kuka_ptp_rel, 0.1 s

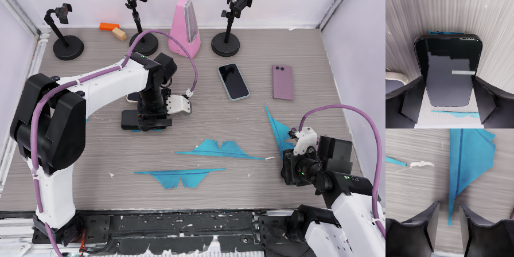R joints -11 46 16 -33 -10 -18, 159 -315 19, 46 9 -88, 18 -98 -1, 31. L joints -32 124 90 -59 2 54, 334 128 25, -5 -1 -100, -100 -8 5, 71. Camera 15 -13 709, 38 -1 -92, 0 -100 1

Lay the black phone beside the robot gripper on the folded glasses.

R: PTP_REL {A1 0.17, A2 0.45, A3 -0.04, A4 0.12, A5 0.09, A6 0.11}
R: GRIP(28.9)
L: PTP_REL {A1 -0.04, A2 -0.07, A3 -0.09, A4 0.14, A5 -0.18, A6 -0.03}
L: GRIP(85.7)
